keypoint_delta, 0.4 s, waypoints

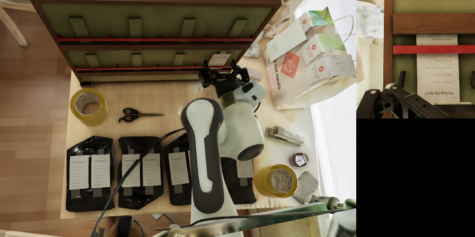R 226 717 390, -8 40 91, -100 0 -9, 87. Camera 899, 13 96 26, 99 -13 0

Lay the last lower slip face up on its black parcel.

R500499500504499501495498499
